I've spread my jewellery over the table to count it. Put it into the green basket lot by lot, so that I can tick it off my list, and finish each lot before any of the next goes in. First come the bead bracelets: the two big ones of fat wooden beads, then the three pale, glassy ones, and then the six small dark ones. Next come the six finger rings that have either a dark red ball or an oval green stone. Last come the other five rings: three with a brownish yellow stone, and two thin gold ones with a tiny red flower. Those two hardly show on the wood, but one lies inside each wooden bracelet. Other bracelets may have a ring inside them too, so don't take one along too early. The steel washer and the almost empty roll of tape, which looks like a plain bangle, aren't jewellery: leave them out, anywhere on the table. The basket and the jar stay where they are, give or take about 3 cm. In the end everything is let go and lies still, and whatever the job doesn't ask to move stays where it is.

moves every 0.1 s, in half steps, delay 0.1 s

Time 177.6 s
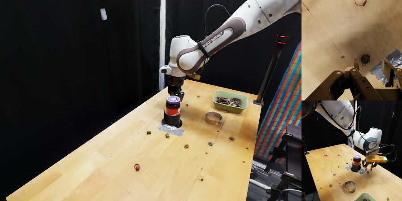C530 R531613431498600499535500406043e618492369

R495534503502496494500
R495528503
R495528503
R495528503
R495530503
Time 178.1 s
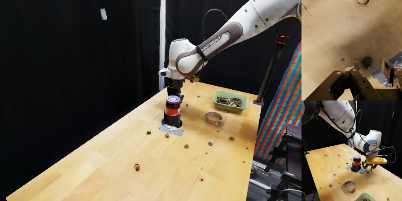C530 R531616431499600499535499406043e617494369

R493526502
R493522502
R492518504
R492514504
R494514504
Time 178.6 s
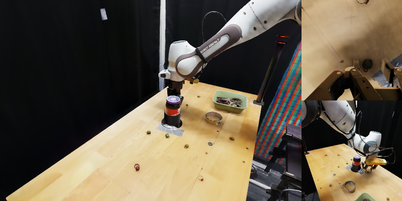C530 R531617431499600498535499406043e617496370

R494514504
R495514503
R497510503
R499506504
hold
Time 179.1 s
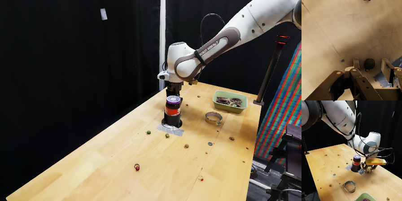C530 R530620431500600500537500407043e616497370

R503498503
R504496499
R503496497
R503498497
R503498497
R503498497
R503498497
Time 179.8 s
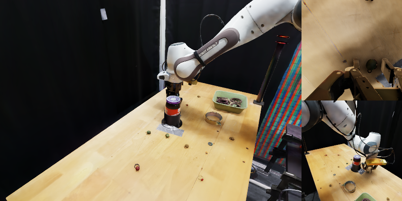C530 R530620432500600500537500407043e616498370

R503498497
R503498497498500499460
R503498497498500499460
R503496499498500499460
R503496499500500500471
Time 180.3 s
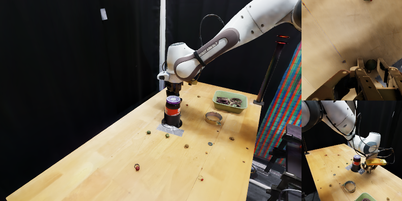C530 R530620432501600500536500407019e616498370

R501496498500500500481
R500496500499500502484
R501496498499500502484
R501498498500500500484
hold
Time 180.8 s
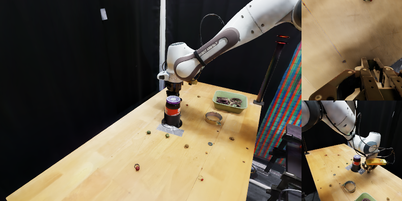C530 R530619432501600500536500407017e616497369

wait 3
R503486499
R503470499
R516448503500508500490
R530430506498516499490
R553432511497530501490
R573440515497542501490
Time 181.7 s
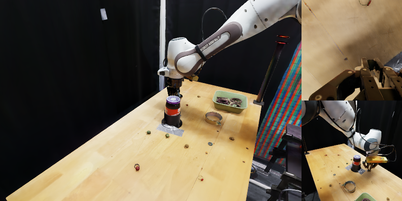C530 R532611433501600501531500405017e618492368

R589456518497548501490
R593468518497552501490
R593476518499554504490
R589482518501554504490
R586484520501554504490
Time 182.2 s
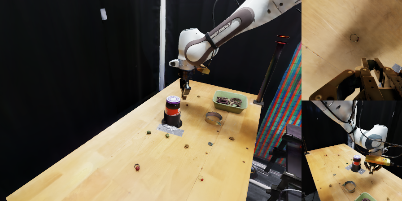C530 R551604438503600499496499400017e625482367

R584486521502554507490
R581486522502554507490
R580484524504556508490
R580484524504556506490
R580484526504554506490
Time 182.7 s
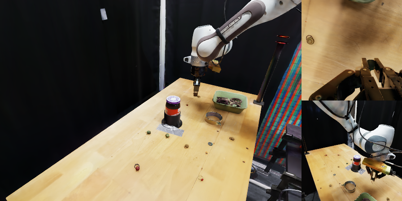C530 R566602443503600498465499406017e631475366

R580484526504554506490
R577484527504554508490
R579484528504554508490
R579484530504554508490
R579484530504554506490
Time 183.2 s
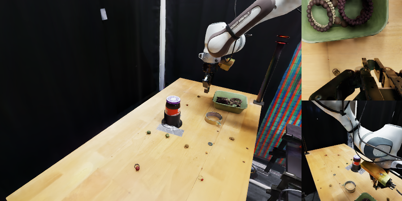C530 R583600447503600498435500424017e636470364

R577486529504554506490
R577490529504554506490
R576496531504554506490
R576508531505554504490
R572518530507552504490
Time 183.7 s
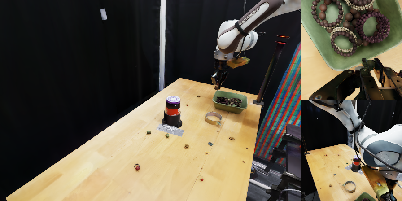C530 R602598452502600497412501453017e641467364

R547516524507538504490
R530528516506530506490
R517534514504522506490
R513540513505520504490
R507532517505514504490
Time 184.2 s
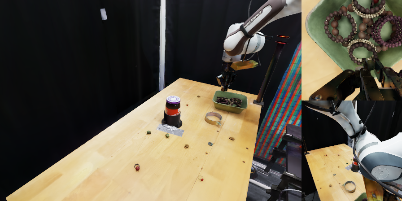C530 R609602452501600497405500469016e642467365

R500534519505508504490
R496534520505504504490
R494534519505502504490
R494534519505502504490
R491528520507500504490
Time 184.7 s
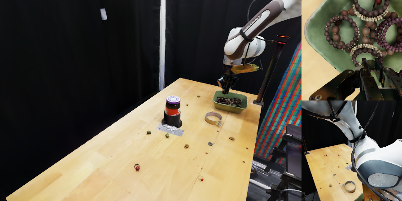C530 R611607452502600497404501472016e642468366

R491526520507500504490
R489526520505500504490
R490528518505500504490
R487524519505500504490
R487520519505500504490
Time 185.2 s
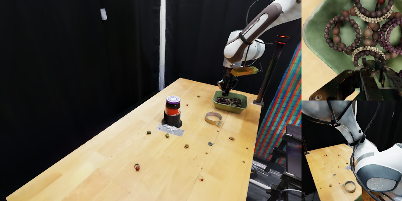C530 R611610452502600497404501472016e641470367

R487516519504500506490
R485512520504500506490
R485512520504500506490
R485512520505500504490
R488512517505498504490
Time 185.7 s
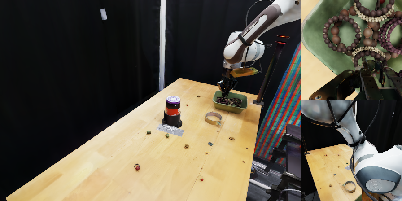C530 R610610452501600498404500472016e641470368

R493508515
R496504511
R498500508
R499498504
hold
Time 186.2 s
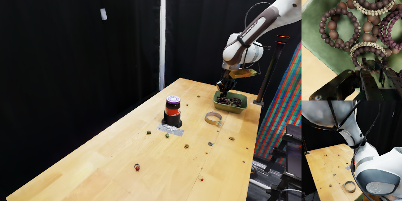C530 R610612454500600500404500472016e640471369

hold
hold
hold
R501498498498500499514
R501498498498500499509
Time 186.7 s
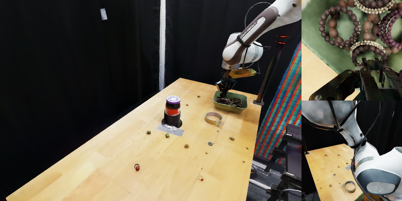C530 R609612454500600500404500472016e641471369

R501482496498500499509
R502466492
R500434481498500499518
R497404465498500499518
R484410438498500499515
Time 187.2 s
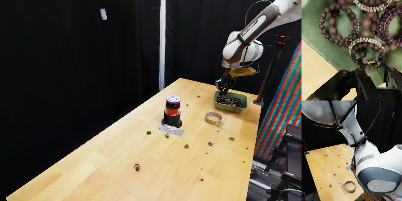C530 R608607455499600501404499471038e641469366

R474428414497502497505
R465452394497502495500
R477474408498502493500
R475488410498504493500
R474494412500504494500
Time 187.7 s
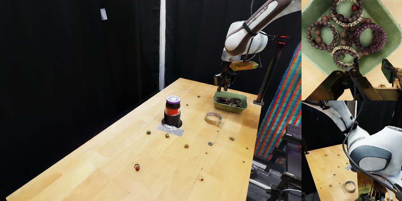C530 R600599443498600499405498470043e643463358

R469498408501504496500
R474496424
R470496423503504497500
R469496422503504497500
R462498416505504497500
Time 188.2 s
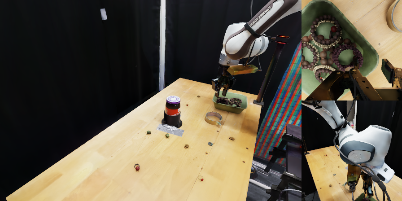C530 R592600430498600497405498470043e642460354

R470496429505504497500
R472496426505504497500
R470496425505504497500
R464498417505504497500
R472496430505504497500
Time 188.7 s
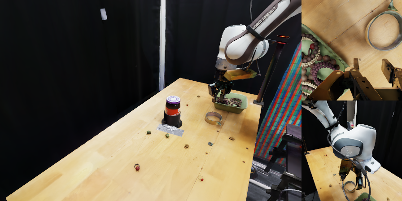C530 R584601417499600497405498470043e640459349

R469496429505504497500
R464498429505504497500
R458498423505504497500
R467498434505504497500
R462498435505504497500
